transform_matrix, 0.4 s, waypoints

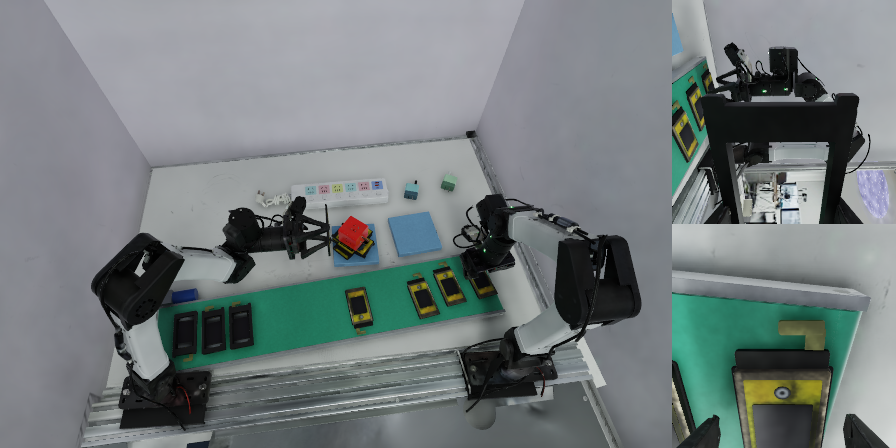R 238 -388 52, -1 1 -100, 22 -98 -1, 71. L 280 12 217, 1 -100 1, 0 1 100, 56. Camera -180 -6 967, 55 -1 -84, -6 -100 -3
right matrix: 0.975 0.220 -0.006 0.238 0.220 -0.975 0.006 -0.388 -0.005 -0.007 -1.000 0.052; gripper: 0.071
left matrix: 1.000 0.000 0.012 0.280 0.012 0.012 -1.000 0.012 -0.001 1.000 0.012 0.217; gripper: 0.056

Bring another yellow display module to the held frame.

right matrix: 0.977 0.212 -0.019 0.239 0.212 -0.977 0.005 -0.388 -0.018 -0.008 -1.000 0.038
left matrix: 1.000 0.002 0.012 0.280 0.012 0.011 -1.000 0.012 -0.002 1.000 0.011 0.217; gripper: 0.041
